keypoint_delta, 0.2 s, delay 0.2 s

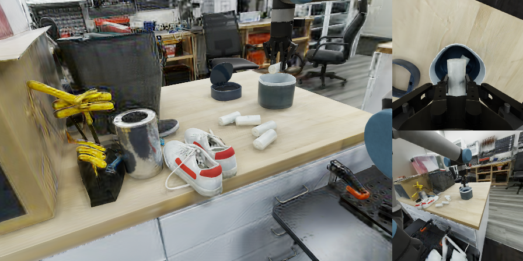R 294 238 922, 0 100 0, 67 0 -74, 28. Camera 390, -3 47 88, 100 7 0

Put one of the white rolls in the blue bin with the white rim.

R500503502518500479481500520
